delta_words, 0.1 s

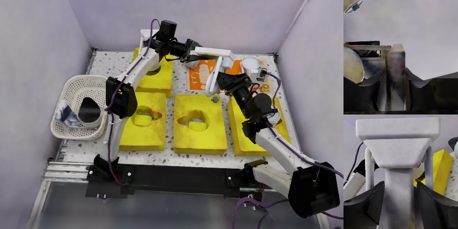R 181 589 489, -38 -22 90, 48 79 39, 53. L 135 584 588, 97 22 -13, 23 -56 79, 24. Camera 893, -1 88 47, 100 1 0

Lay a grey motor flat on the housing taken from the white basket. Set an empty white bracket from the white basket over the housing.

R right 1 up 6 away 1 tipaway 1 tipright 1 open 1 L close 23
